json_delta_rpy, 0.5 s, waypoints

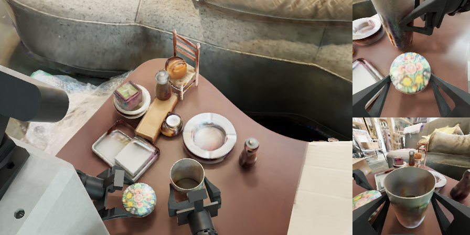R 408 -96 101, 76 63 -15, 63 -77 -1, 87. L 325 35 54, 31 -73 -61, -92 -40 0, 86. Camera 21 -259 1095, 48 24 -85, 42 -91 -2

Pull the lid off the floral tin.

{"right": {"rotation": {"roll": -0.1, "pitch": 0.1, "yaw": 0.0}, "grip": 0.51}, "left": {"position": {"x": -5.8, "y": -3.9, "z": -23.2}, "rotation": {"roll": 0.1, "pitch": 0.6, "yaw": 0.0}, "grip": 0.50}}
